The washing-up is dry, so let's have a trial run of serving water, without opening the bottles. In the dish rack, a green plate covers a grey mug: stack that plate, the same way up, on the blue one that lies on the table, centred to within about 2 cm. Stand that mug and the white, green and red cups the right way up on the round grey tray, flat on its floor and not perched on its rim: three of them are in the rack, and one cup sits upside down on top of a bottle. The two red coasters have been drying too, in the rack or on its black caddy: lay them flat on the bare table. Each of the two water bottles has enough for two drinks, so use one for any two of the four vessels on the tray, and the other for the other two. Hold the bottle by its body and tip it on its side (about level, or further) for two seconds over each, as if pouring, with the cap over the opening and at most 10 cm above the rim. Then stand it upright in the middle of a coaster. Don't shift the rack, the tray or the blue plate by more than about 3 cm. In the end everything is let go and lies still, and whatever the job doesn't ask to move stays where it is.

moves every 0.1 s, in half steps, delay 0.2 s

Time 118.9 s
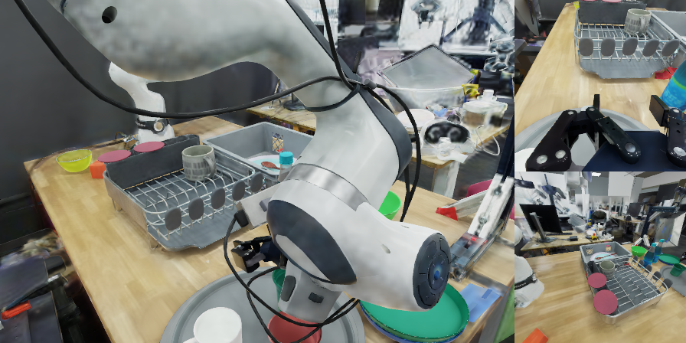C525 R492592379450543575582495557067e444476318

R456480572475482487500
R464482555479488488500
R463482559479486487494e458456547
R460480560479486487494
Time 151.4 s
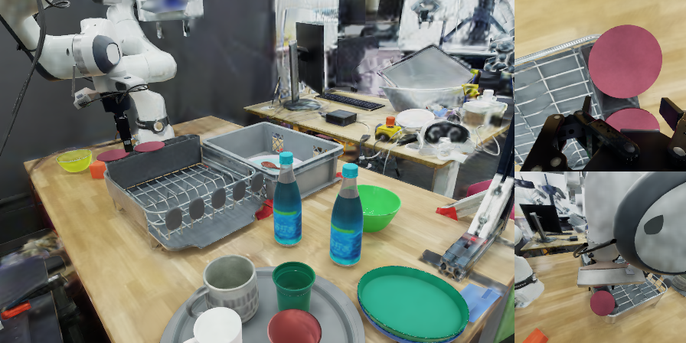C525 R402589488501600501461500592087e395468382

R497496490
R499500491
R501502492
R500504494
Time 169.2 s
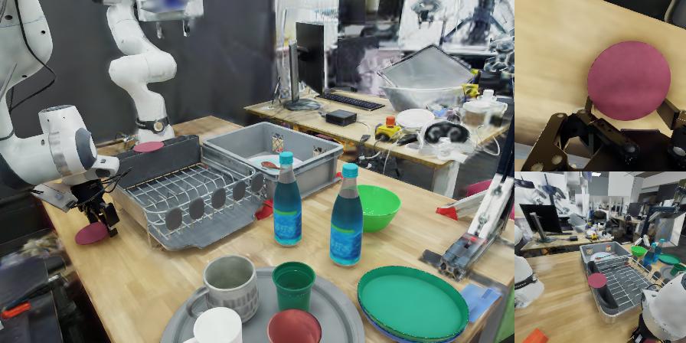C525 R391631445503600508419497558083e392470384

R499506502500500500506
R497504503
R497470503
R497436503
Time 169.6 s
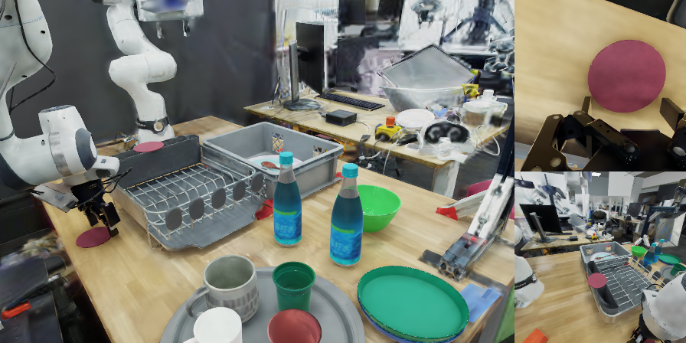C525 R392631444503600508419498558088e392470384

R501394496500500500500
R510360484499498497500
R521342469
R525334458499496497500
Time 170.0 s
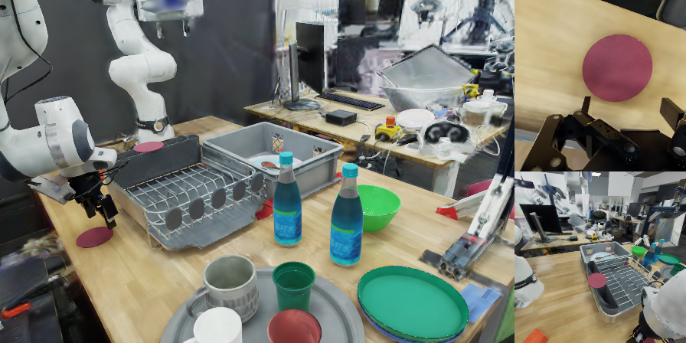C525 R391621447503599511419496558088e393464377

R533338446499494496500
R540344440501492496500
R563362433504488493500
R583378429507486492500
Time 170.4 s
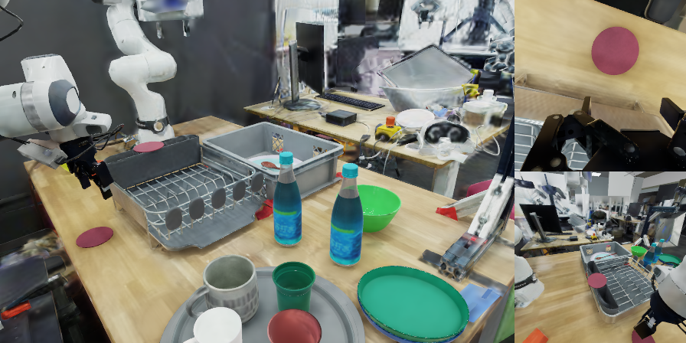C525 R394600445503599513418495557088e391452361

R595410433508486490500
R593436439507486492500
R588456448507484492500
R561474464506488496500
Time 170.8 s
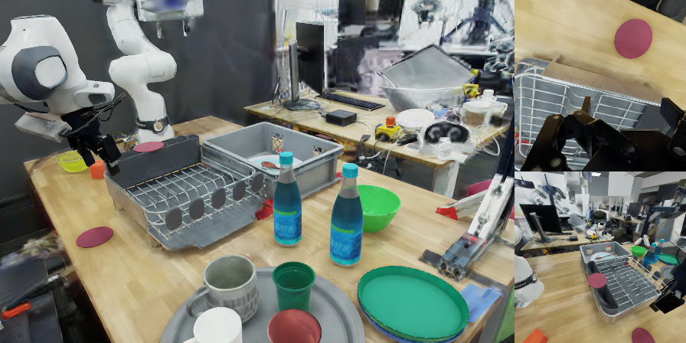C525 R407583438506598519415495553088e382443344

R565484471508488496500
R572490476511488498500
R584492476514486496500
R565494482510488497500
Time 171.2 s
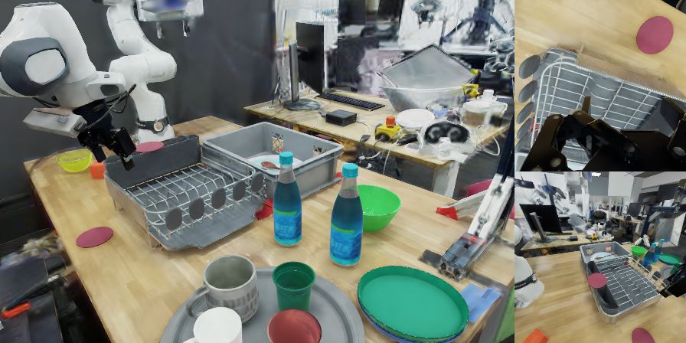C525 R418579432508597523413496548088e379442338

R565494484510488495500
R566496487512486496500
R577496484515486494500
R561500489512488496500
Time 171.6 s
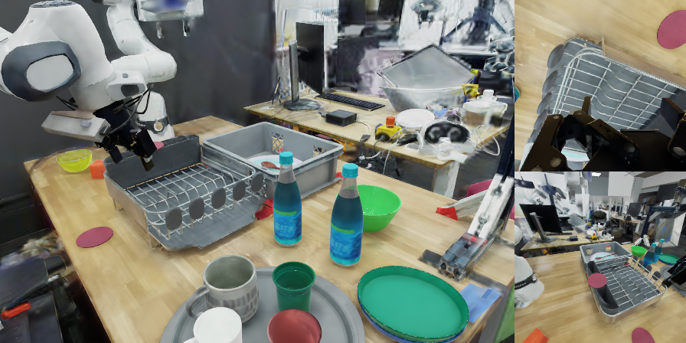C525 R431578428509595529410495543088e380442337

R565502490510488495500
R570504494513486494500
R584504495515486494500
R569506502510488495500
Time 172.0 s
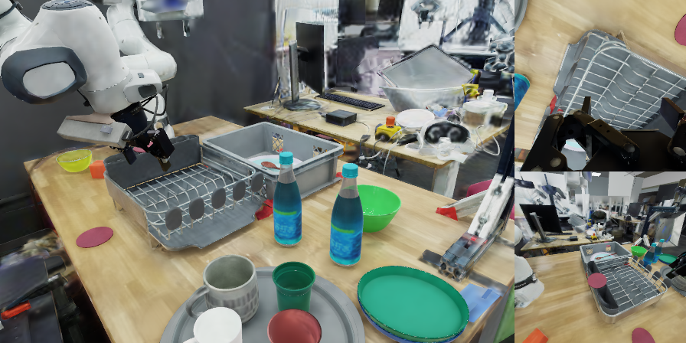C525 R440577424509594534408495540088e382442336

R575506503510488495500
R577508503510486495500
R589506499514486496500
R571506503511488498500
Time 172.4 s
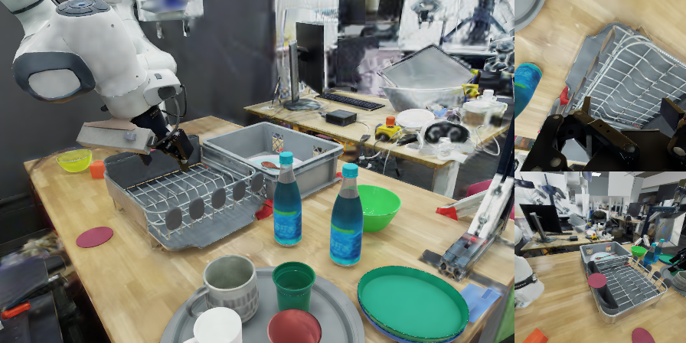C525 R452576420511591540406496534088e385442337

R575506503513488498500
R582506503513486498500
R591504499515484499500
R577504503513488498500
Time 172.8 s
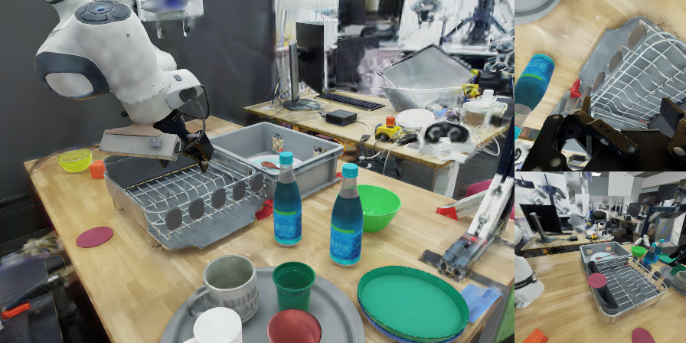C525 R461576418512589544405497531088e389443339

R582506503513488498500
R583506503514486496500
R595506501516484497500
R579506504516488497500
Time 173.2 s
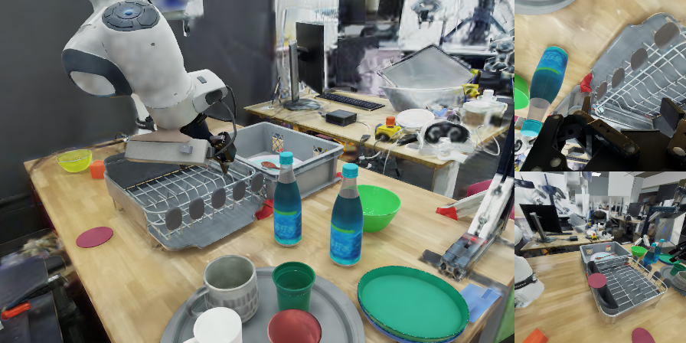C525 R473576414511586549403498525088e394444340

R583508503516488497500
R587512505516488497500
R598512504516486495500
R582512507514488496500
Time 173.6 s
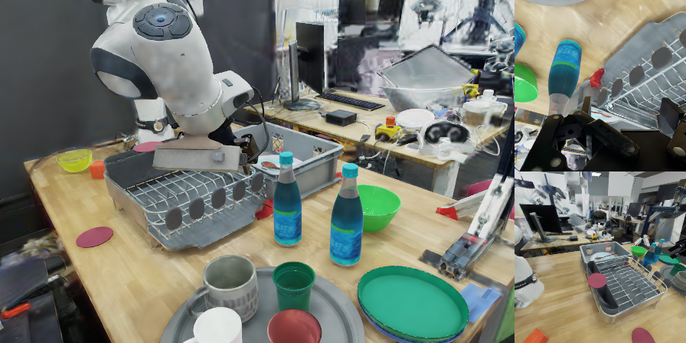C525 R482576412510584554402498521088e398446341

R586520508514490496500
R589528511516490497500
R595532513516488495500
R583528511514490496500
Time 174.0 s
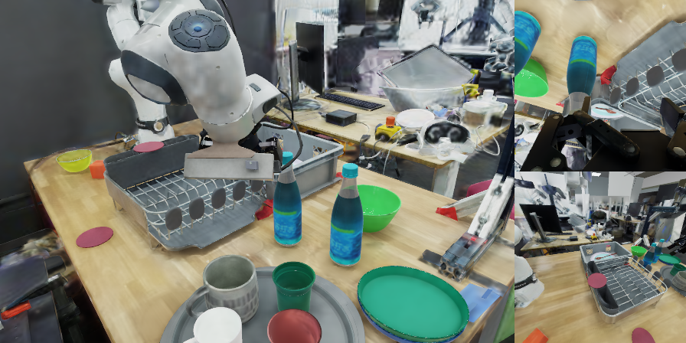C525 R493577409509581558401499517088e405448343

R572536518512492496500
R559540525510494497500
R549540530509496499500
R543538529509496499500
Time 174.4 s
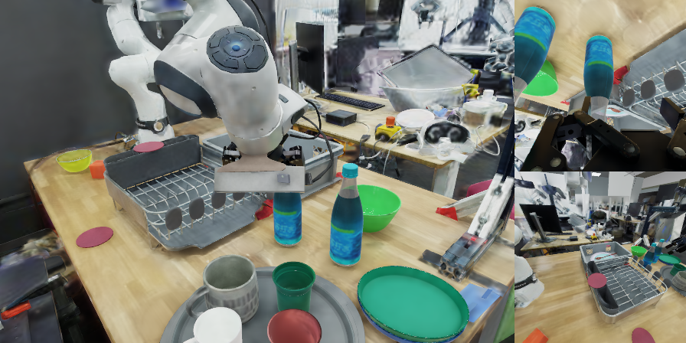C525 R503580408508579561401500513088e413452346

R539532528509496499500
R536528525509496499500
R533522522510496497500
R531520521510496497500
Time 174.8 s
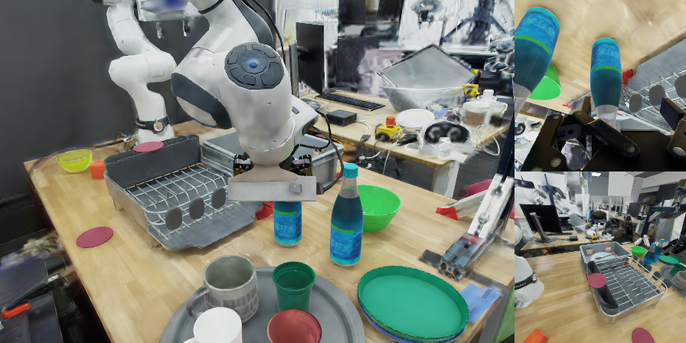C525 R507585410507579560401499513088e417456348

R528520522509498499500
R528520522509498499500
R524516523509498499500
R520512522509496499500
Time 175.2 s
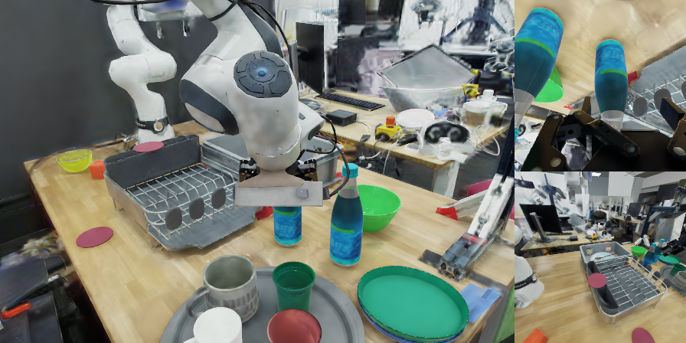C525 R509588410508579560401500513088e420458350

R516508520509496499500
R515504518509496499500
R515504518509498499500
R513504517509498499500
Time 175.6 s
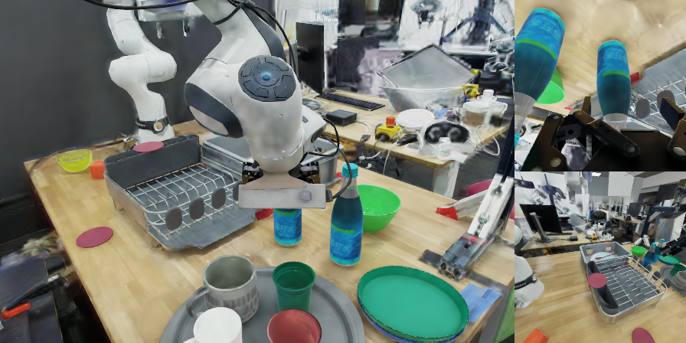C525 R510589411508579560401500513088e421459351

R512504515509498499500
R507506511506498500500
R504504508
R501500504
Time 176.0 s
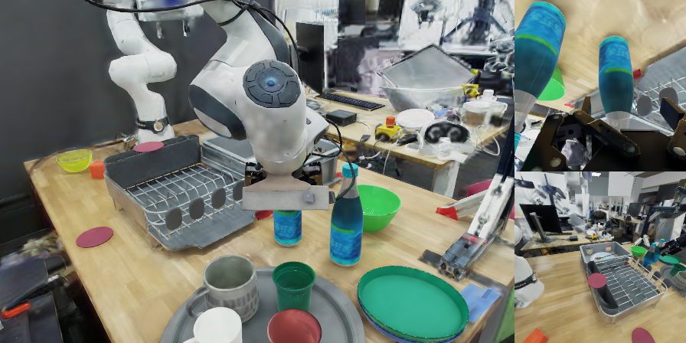C525 R511589412507577563401500512088e422460351

hold
R497496501
hold
R499498497
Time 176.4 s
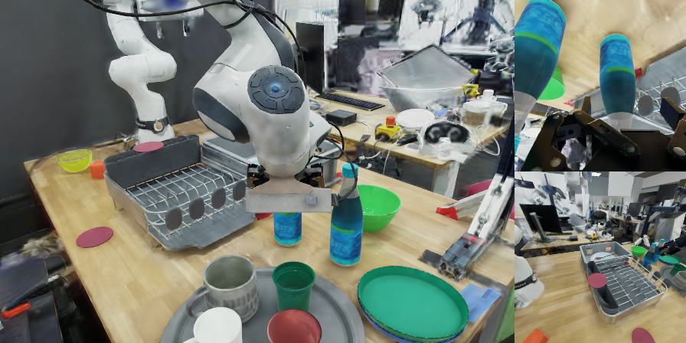C525 R512590413507576564401500511088e424461351

R499498497
R499498497
R499498497
R499498497
R499498497
R499498497
R499498497
R499498497
R499498497
R497498497
R497498497
R497498497
R500520517
R502544537
R504566556
R510586571
R517582563495500496500
R521580556496500494500
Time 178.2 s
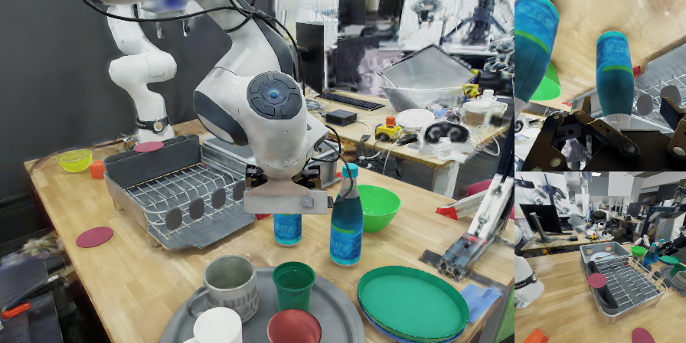C525 R510593418506575565401497512088e425464353

R525572551496500494500
R526560543496500494500
R524552536496500494500
R521540526496500492500
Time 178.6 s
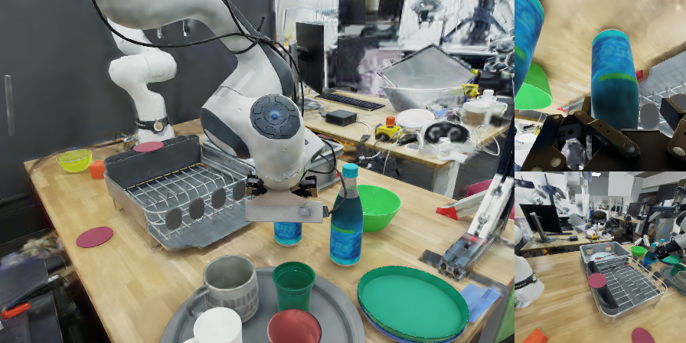C525 R510601424505576565401497511088e429469357

R518530521496500492500
R516522514496502494460
R513518511496502494460
R512516508496502494460
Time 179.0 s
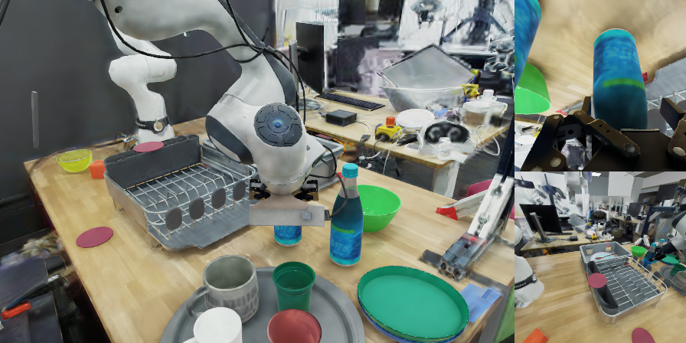C525 R512604426505576565401498511086e431472359

R510518508496500494460
R506518508497500497460
R504516506497500497460
R504500506497500497460
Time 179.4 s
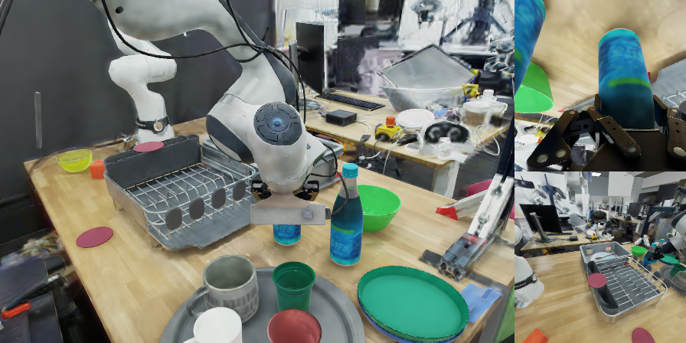C525 R513604426507576565401499512065e431473359

R504484506497500497460
R503446503
R504408501
R501410498
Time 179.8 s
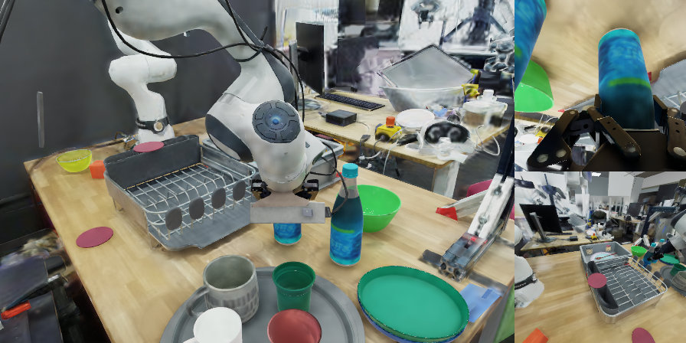C525 R513604427508576564401500512065e430472359

R498426495
R487456487
R482478483496500505490
R481488483496498507490
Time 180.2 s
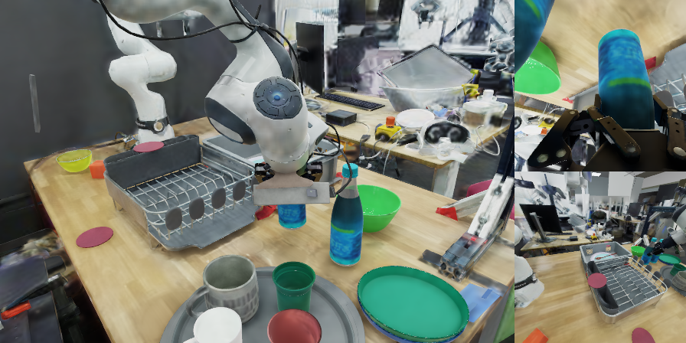C525 R516594429510575565401502512065e428469358

R482488483496498505490
R487484489
R489482496
R492486499
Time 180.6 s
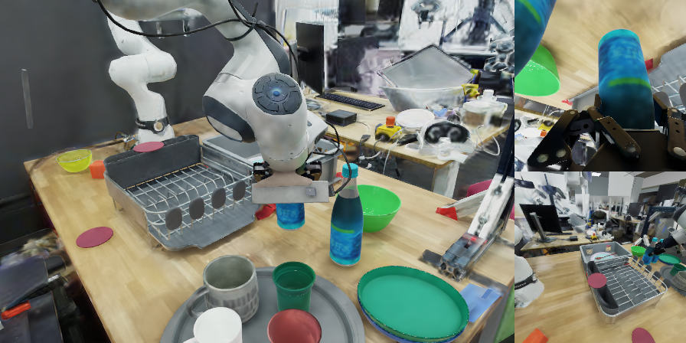C525 R514594427509577563401501512065e427468357

R493492502
hold
R500504500
R502506501
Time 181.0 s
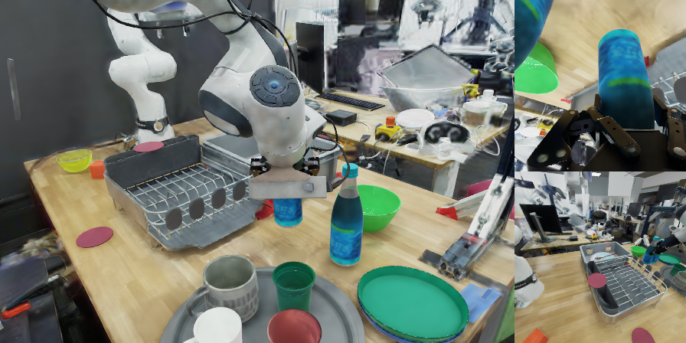C525 R513592427508577564401501511065e425466357

R504504501
R504504501
R504504501
R506504502
R506504502
R506504502
R504504501
R506504502
R506502502
R506502502
R506500502
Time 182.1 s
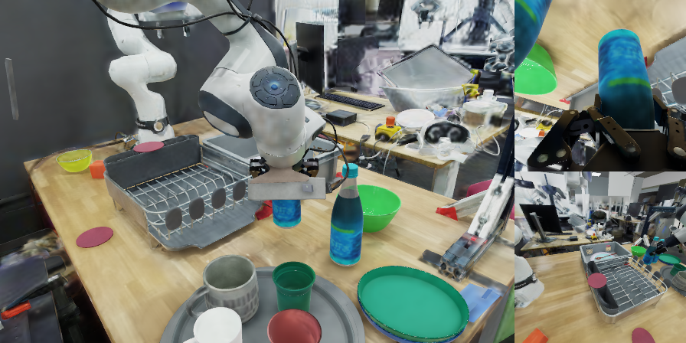C525 R513592427507577564401500511065e425466357

R504500501
hold
hold
hold
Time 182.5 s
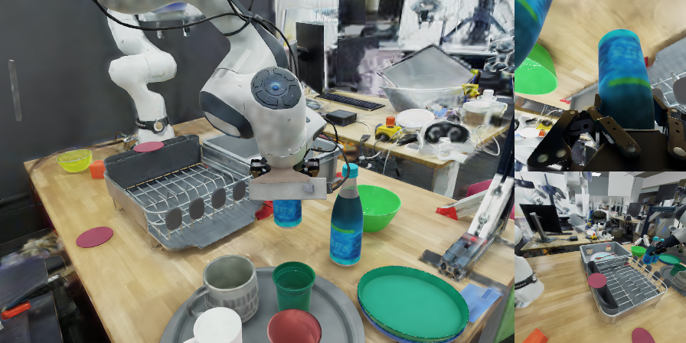C525 R513592427507577564401500511065e426466357

hold
R491492490494496511490
R481484481488490521490
R471470469483486532490
R464460462478486539490
R458450456469488540490
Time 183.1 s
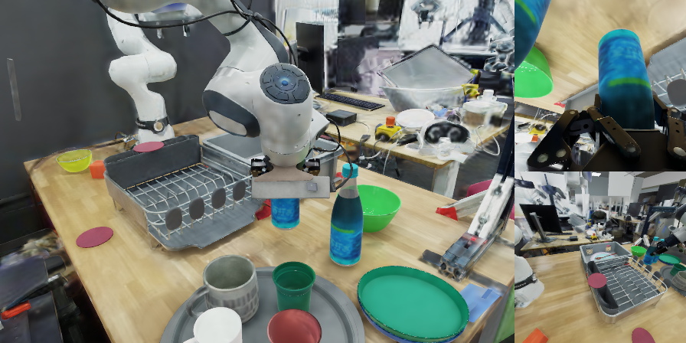C525 R512592426500579561400495506065e426466356

R453444452464490538490
R452440450457492534490
R449438451454494529490
R452438450450496523490
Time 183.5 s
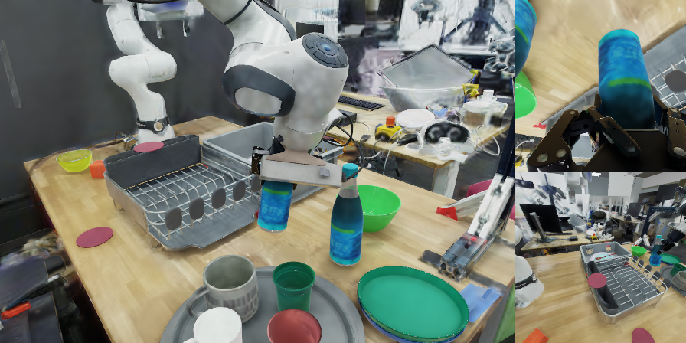C525 R507587418479585548403476499065e426465355

R452440448447498520490
R454446444445498517490
R455450440444498515490
R458462433445496513490
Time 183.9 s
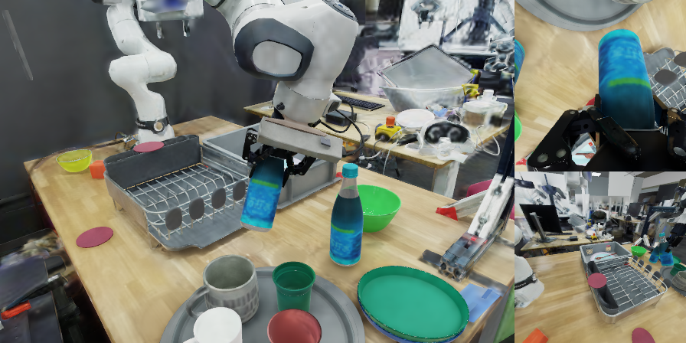C525 R500580408466591524407464501065e423463355

R459470427446494511490
R461486423446492509490
R462498419447492507490
R473504442461494503490
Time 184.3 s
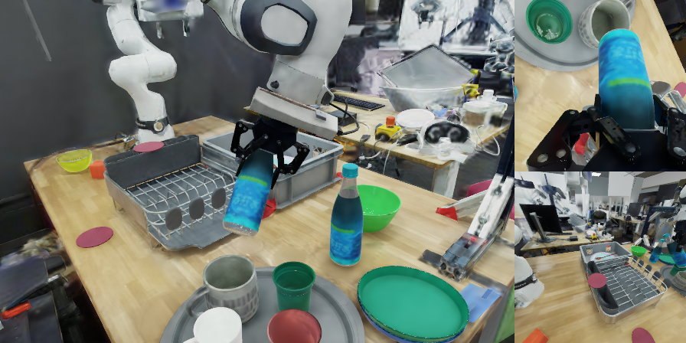C525 R493575395458590494409458508065e421463357

R475514443463492504490
R473522438461490503490
R474522440463492502490
R471526435463490504490
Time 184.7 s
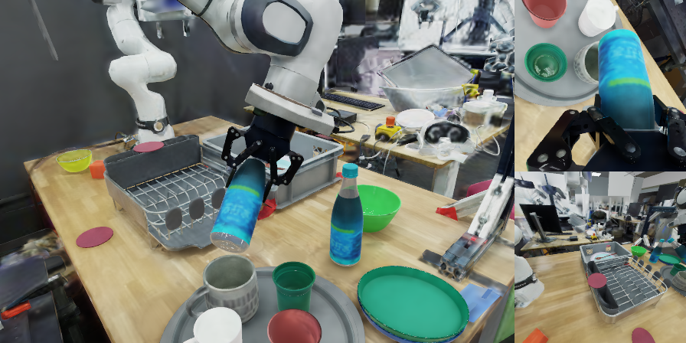C525 R490576385456587476410458511065e421464359

R467528430460488505490
R470524435465490505490
R468526432462490506490
R468526428461488508490
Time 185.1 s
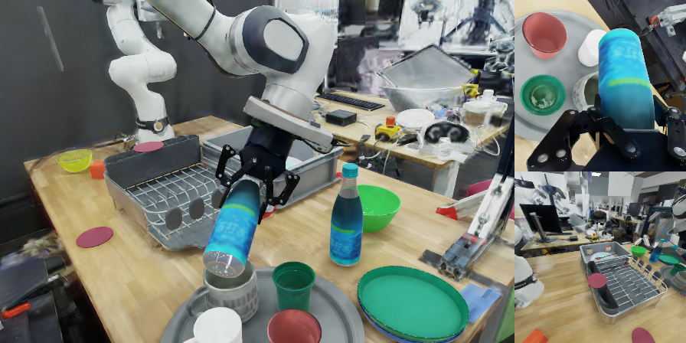C525 R487582372456578456411457513065e422467363

R470522435464490507490
R470524433463490509490
R471522435463490509490
R473520438465490509490
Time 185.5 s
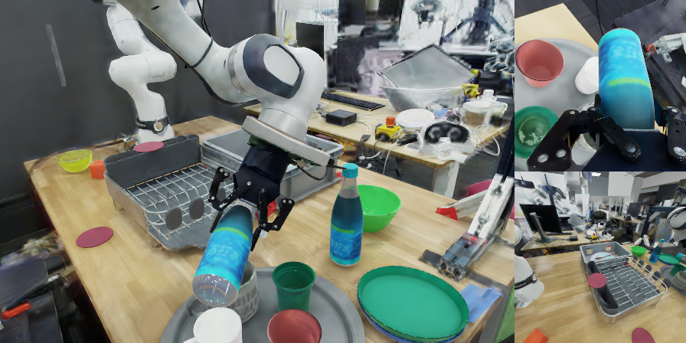C525 R484586363455568442412454514065e423471366

R478512459473492505490
R482508466478494503490
R482502473480494504490
R484500473480494502490
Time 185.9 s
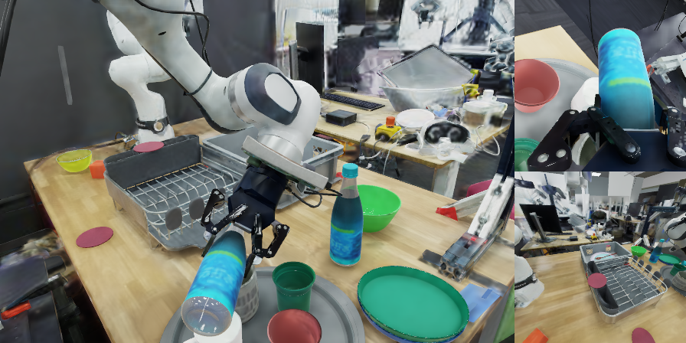C525 R481591353455556430414451517065e425476369

R483500475482494502490
R484500480483496500490
R483498482485496501490
R484498484485496499490
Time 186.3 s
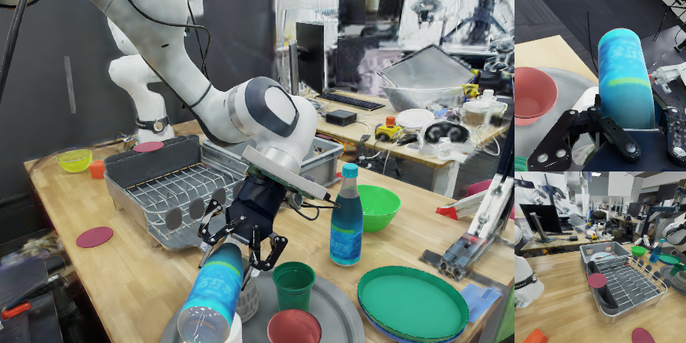C525 R481592349455550426415450518064e426478371

R484498484485496499490
R484496484487496500490
R486494491489498501490
R487492495490498499490
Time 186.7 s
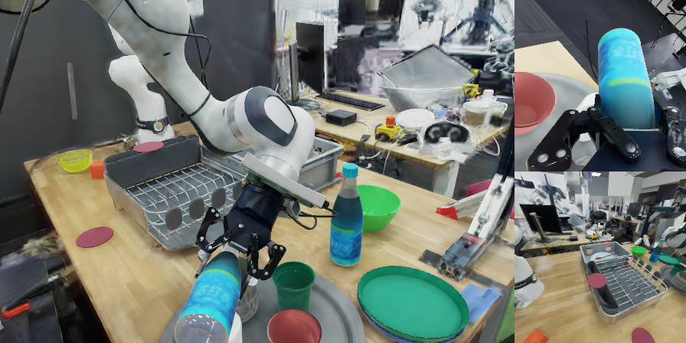C525 R480593346456546423416450519064e427480372

R489490501492498497490
R491490501494498498490
R490490503495500496490
R490490503495500496490
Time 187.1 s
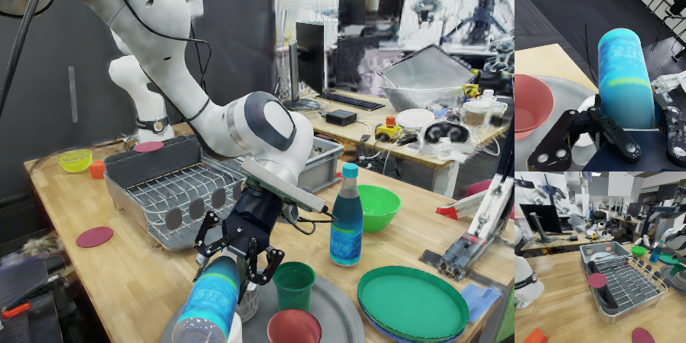C525 R479593345456544422416449519064e427481372

R490490503
R493494502
R494496500
R496496499
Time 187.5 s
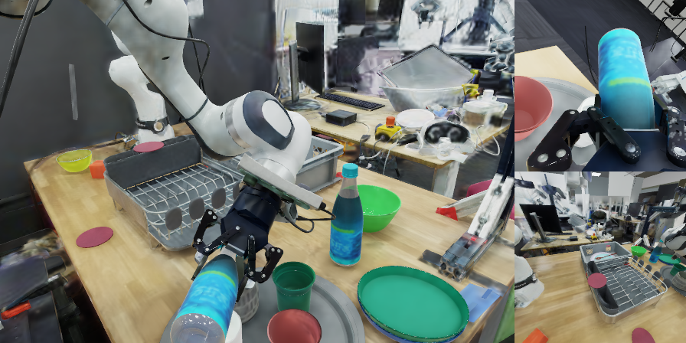C525 R479593345456543421415451520064e426481373

R499496497
hold
hold
hold
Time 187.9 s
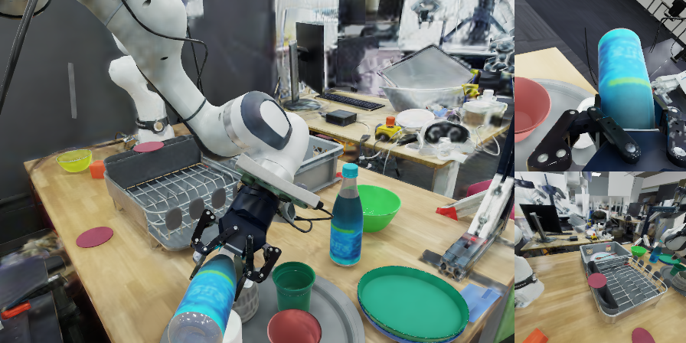C525 R478592345456542421415451520064e425480373

hold
hold
hold
hold
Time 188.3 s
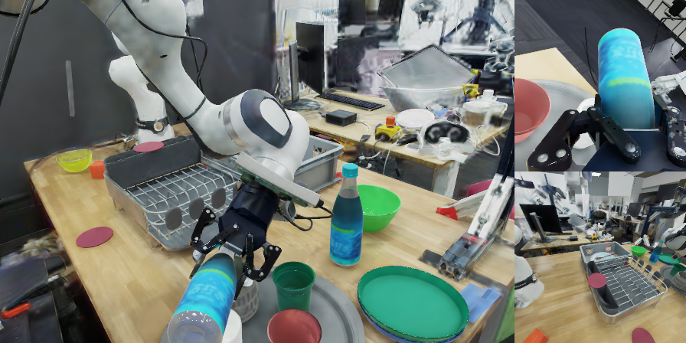C525 R478592345456543421415451520064e425480373

hold
hold
hold
hold
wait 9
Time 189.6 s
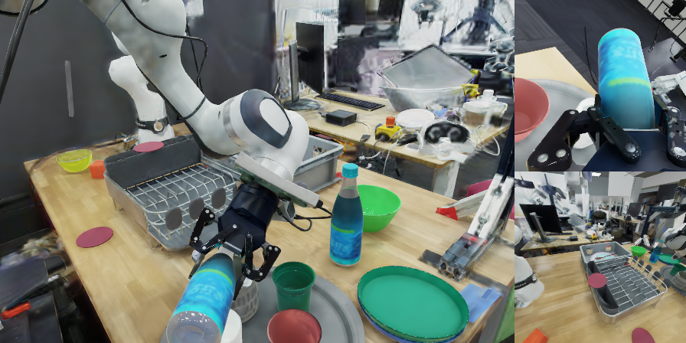C525 R478592345456543421415451520064e425480373

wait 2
R505500485511496499490
R506498470522492499490
R505494449534486499490
R500488432542484500490
R495486416536482500490
